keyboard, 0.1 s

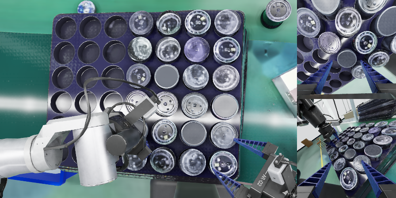R 84 693 -93, -82 32 47, 56 41 72, 97. L -159 739 -33, 8 99 9, 69 1 -72, 92. Camera 901, -16 98 7, 99 16 0

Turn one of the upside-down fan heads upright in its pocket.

R> x1 L> d1 f3 w1
